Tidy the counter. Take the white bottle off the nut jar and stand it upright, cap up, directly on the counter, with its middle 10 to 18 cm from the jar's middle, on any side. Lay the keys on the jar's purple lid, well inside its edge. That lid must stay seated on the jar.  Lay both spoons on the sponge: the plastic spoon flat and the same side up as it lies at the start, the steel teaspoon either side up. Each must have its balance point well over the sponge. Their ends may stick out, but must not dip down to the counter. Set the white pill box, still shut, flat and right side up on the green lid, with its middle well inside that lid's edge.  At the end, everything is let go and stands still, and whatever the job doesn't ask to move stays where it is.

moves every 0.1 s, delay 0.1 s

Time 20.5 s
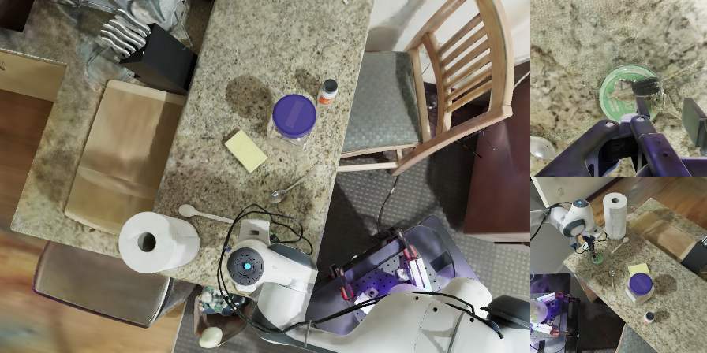C580 R498772247506600504423507436032e603668205

R498503501
R499502503
R499501504
R499501504
R499501504
R499501504
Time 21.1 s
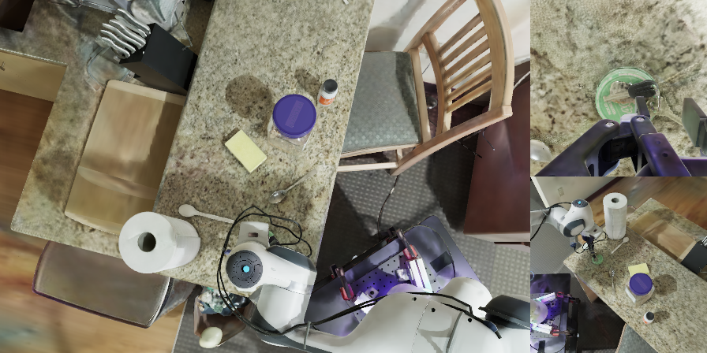C580 R498772246506600505423508436032e602668205

R498501503
R498500502
R498499502
R498498501
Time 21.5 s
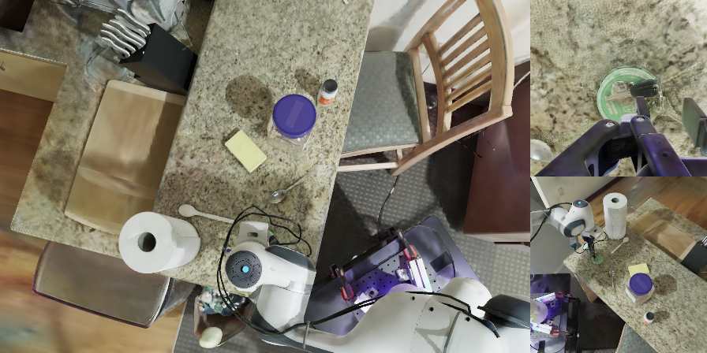C580 R498773246507600505423508436032e602668205

R498498501
R499499501
hold
hold
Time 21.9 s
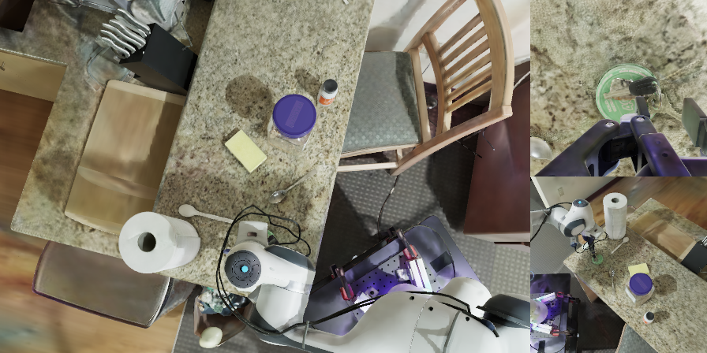C580 R498773246506600505423508436032e601668206

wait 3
R501509499500494500500
R500520497500489500500
R500525497500490500500
R500527496500492500500
R501522496500495500500
